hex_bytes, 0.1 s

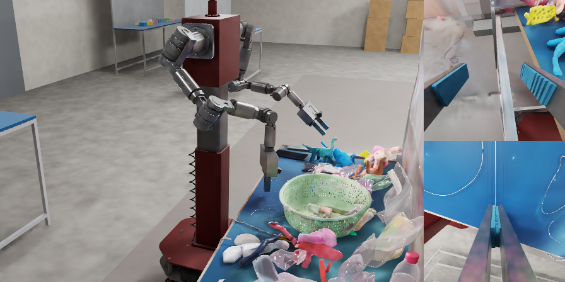R 224 810 1662, -1 100 0, 8 0 -100, 1. L 588 758 2245, 69 68 -27, -40 5 -91, 74. Base. Camera 847, 0 34 94, 100 0 0

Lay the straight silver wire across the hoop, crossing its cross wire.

81D7DD8028007FB7B4FFF800800800800800800000800800800
